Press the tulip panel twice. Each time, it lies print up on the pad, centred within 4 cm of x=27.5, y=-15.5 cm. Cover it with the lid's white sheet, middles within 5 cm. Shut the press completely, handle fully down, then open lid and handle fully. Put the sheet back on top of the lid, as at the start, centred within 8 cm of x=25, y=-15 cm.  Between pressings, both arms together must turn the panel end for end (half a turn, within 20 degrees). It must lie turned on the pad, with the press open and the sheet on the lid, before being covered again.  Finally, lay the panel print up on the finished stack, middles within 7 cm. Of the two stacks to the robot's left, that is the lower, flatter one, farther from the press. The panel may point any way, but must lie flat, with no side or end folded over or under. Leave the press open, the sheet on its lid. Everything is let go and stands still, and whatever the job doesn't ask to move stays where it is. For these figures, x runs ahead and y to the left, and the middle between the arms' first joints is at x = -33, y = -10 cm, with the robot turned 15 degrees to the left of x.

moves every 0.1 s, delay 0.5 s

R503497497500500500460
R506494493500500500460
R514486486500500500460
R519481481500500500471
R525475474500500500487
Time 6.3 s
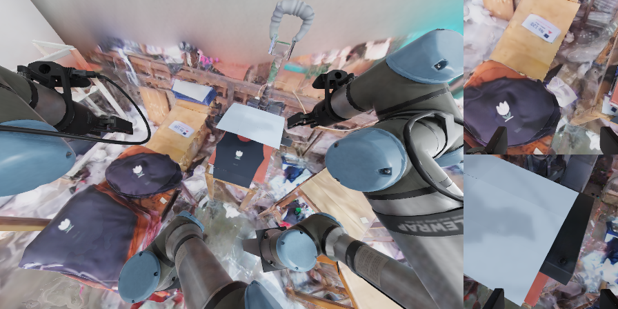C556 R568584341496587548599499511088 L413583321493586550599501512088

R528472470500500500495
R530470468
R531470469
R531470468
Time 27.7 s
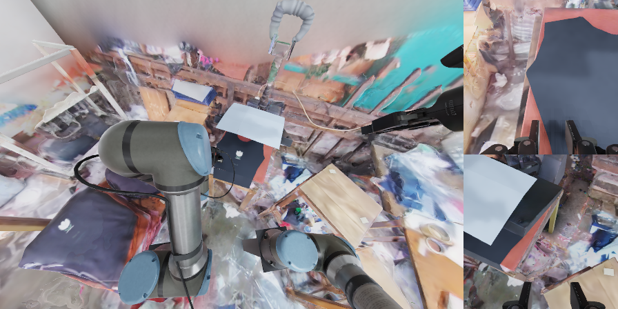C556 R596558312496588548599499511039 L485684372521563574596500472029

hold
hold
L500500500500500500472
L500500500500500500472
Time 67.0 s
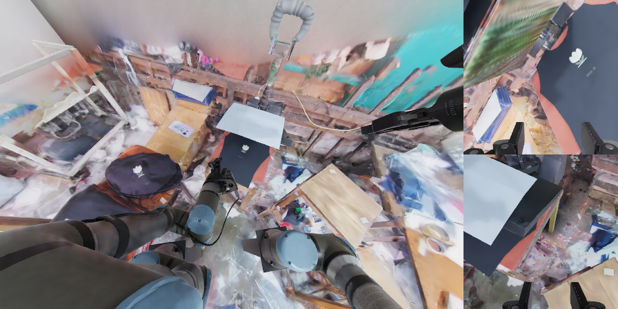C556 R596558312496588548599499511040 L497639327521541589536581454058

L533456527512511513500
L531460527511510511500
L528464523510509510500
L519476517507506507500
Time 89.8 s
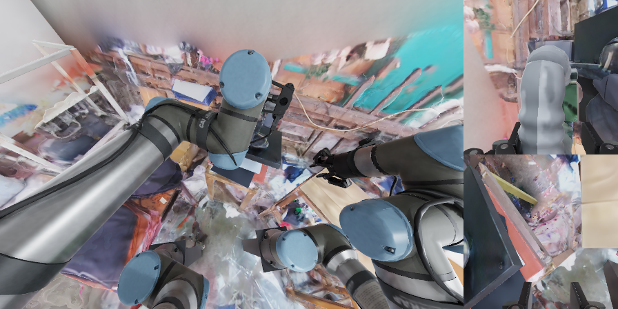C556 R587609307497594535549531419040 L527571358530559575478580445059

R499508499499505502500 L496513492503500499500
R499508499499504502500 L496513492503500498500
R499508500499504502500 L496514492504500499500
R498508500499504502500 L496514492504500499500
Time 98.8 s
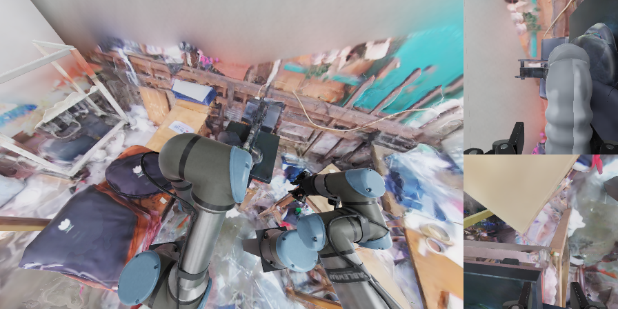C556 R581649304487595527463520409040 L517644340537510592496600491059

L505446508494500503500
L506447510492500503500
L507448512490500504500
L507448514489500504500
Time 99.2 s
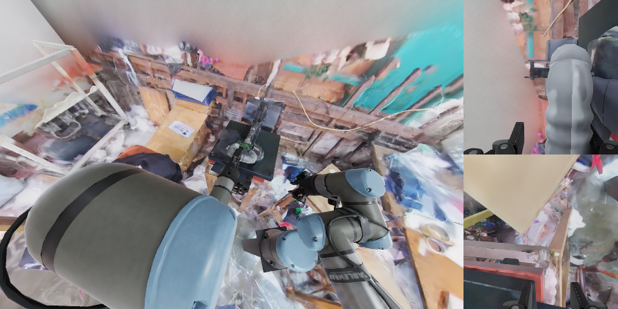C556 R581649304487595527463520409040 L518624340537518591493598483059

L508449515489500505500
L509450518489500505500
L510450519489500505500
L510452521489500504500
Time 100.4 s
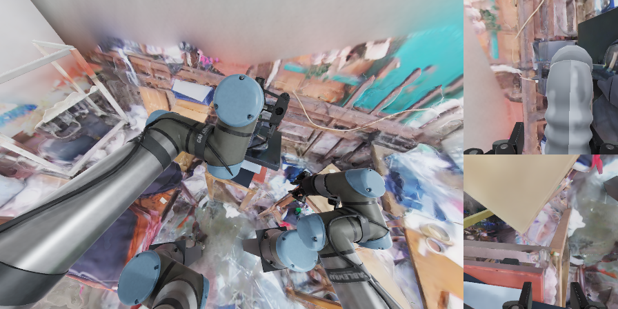C556 R581649304487595527463520409040 L527571358531557576479582447059

L517464539490500504500
L518464541494500502500
L519465542
L516473535
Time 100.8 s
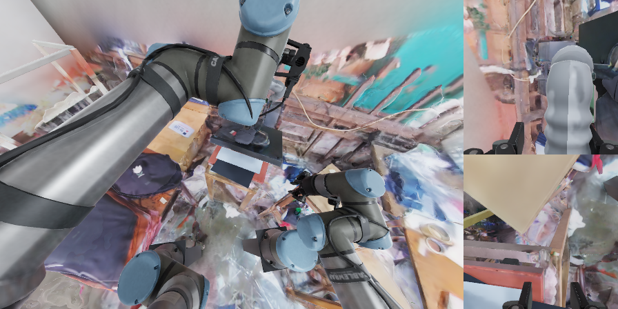C556 R581649304487595527463520409040 L532556370528567569474574438059

L513480528501500500500
L509487519502500499500
L507490516
L506492513502500499500
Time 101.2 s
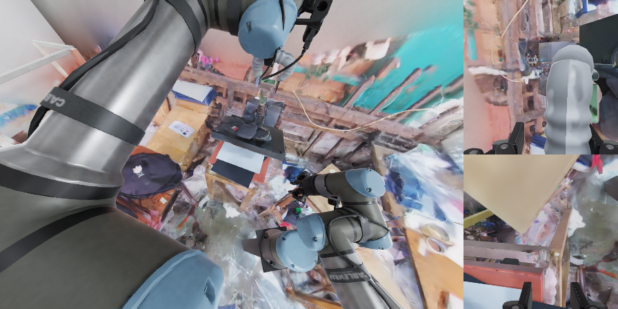C556 R581649304487595527463520409040 L539541387525575561472566430059

L505493513
L505493512503500499500
L506493513504500499500
L506493514505500498500
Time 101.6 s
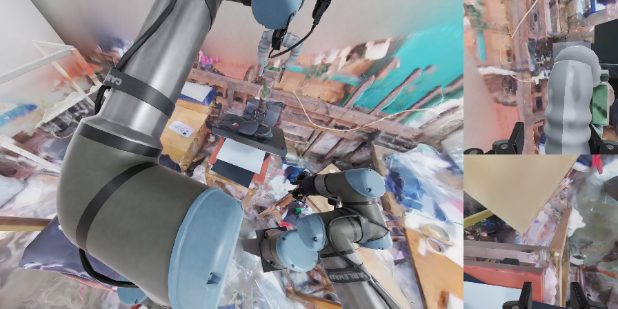C556 R581649304487595527463520409040 L543534395525574563472567432059

L506493514505500498500
L506493513505500498500
L506493514505500498500
L506493514505500498500
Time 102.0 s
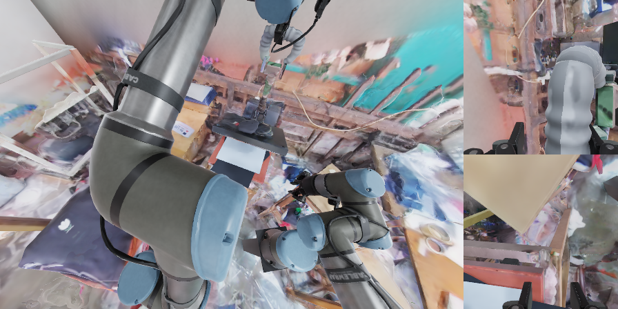C556 R581649304487595527463520409040 L545532399526572564473569433059

L506493514505500498500
L506493514505500498500
L506494514505500498500
L506494514506500498500
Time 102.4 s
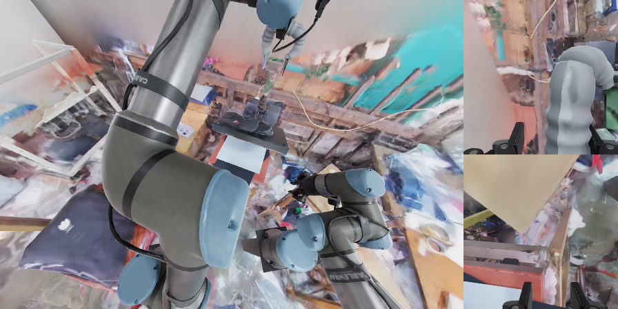C556 R581649304487595527463520409040 L547529405528566569475575439059

L506494514506500497500
L506494515506500497500
L506495515506500497500
L506494515506500498500
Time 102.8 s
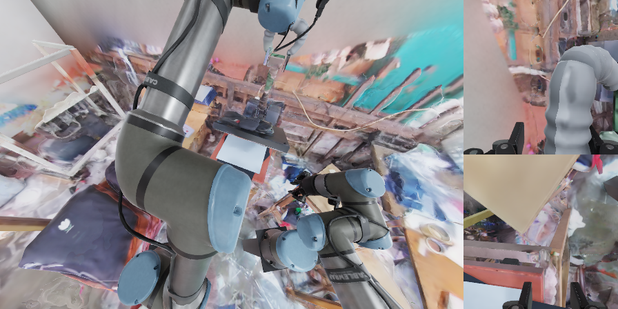C556 R581649304487595527463520409040 L549527409530562573477579443059

L506494514506500498500
L504497510504500499500
L504497508504500498500
L504497508504500498500
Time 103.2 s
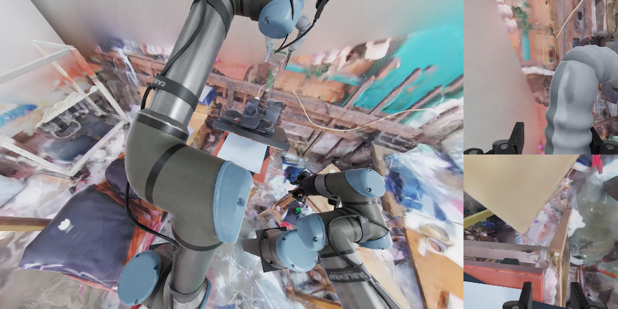C556 R581649304487595527463520409040 L551525415532555577479583449059

L505496510505500498500
L504497510504500498500
L504497509504500499500
L503497508503500499500
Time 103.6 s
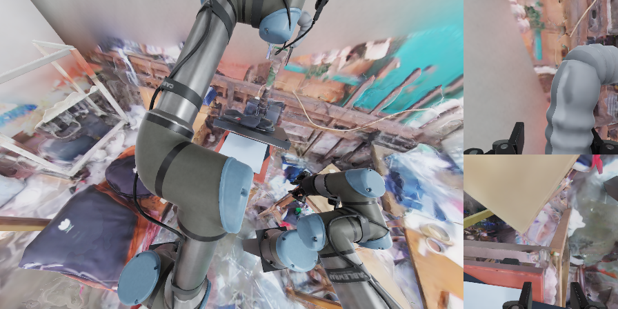C556 R581649304487595527463520409040 L553523419533549581481587455059

L503498506503500499500
L502498505
L502498505503500499500
L502498505
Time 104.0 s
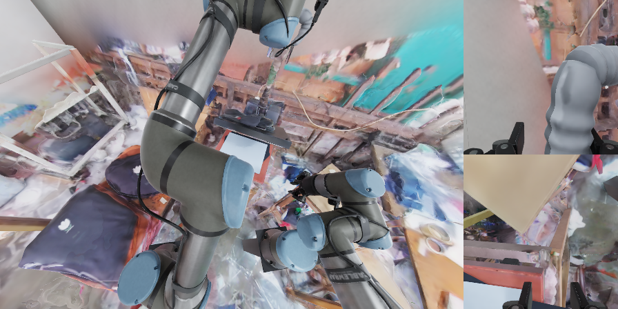C556 R581649304487595527463520409040 L554522423534544583483590459059

L502498505503500499500
L502499504
L502498504502500499500
L502499504
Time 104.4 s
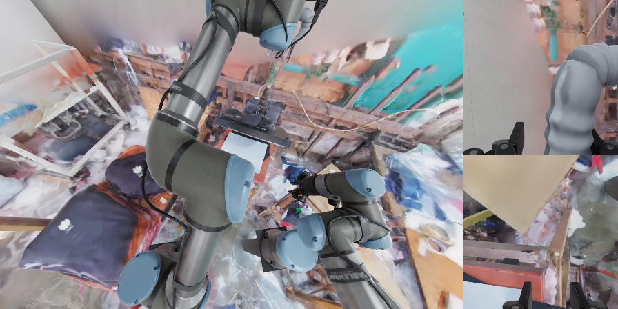C556 R581649304487595527463520409040 L555521425535541585484591462059

L502499503502500499500
L501499503
L501499502
L501498502501500499500
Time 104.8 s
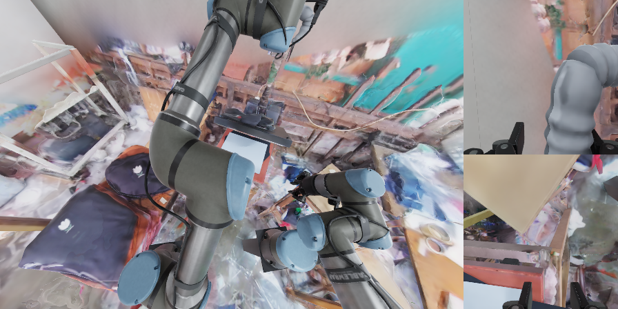C556 R581649304487595527463520409040 L556520426535538586485593465059

L501499502
L501498502
L501499502501500500500
L501499502502500499500
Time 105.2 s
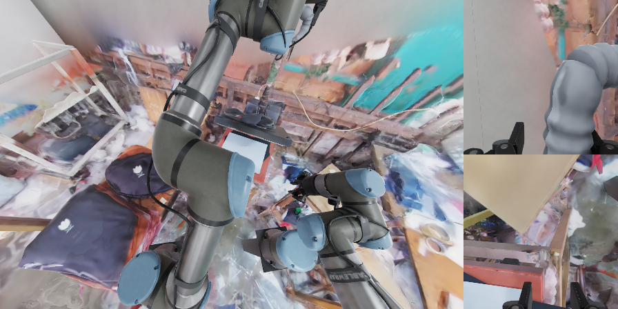C556 R581649304487595527463520409040 L557520428535536586486593467059

L501498502
L501499502
L501498502
L501499502501500500500
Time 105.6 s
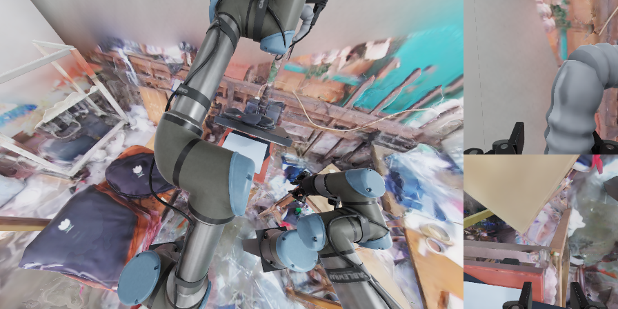C556 R581649304487595527463520409040 L557520429536535587487594468059

hold
hold
hold
hold
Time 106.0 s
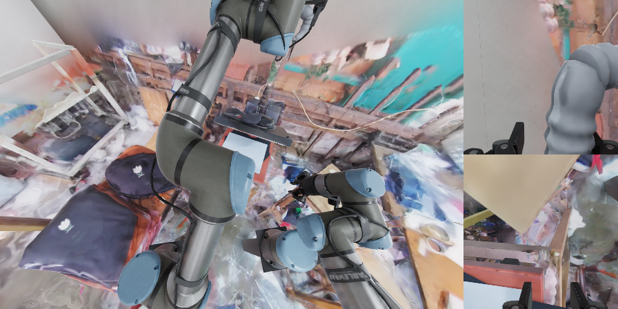C556 R581649304487595527463520409040 L557519429536533587487594469059

L499499499
L498499496
L496499492499500500500
L494500488498500501500
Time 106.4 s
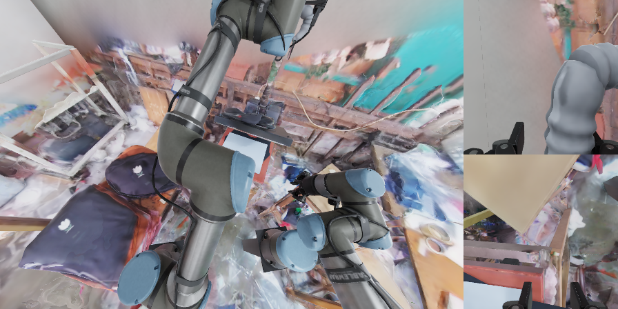C556 R581649304487595527463520409040 L557519430536533587487595470059

L491501484497500501500
L489502479496500502500
L486503473496500501500
L484506468496500502500
L482510464496500502500
L480512459495500502500
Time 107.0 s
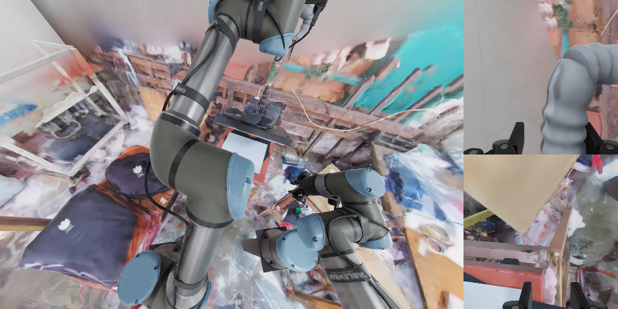C556 R581649304487595527463520409040 L556519427535534587487594468059

L478517454494500502500
L476523448494500502500
L474527444494500503500
L473532440494500503500
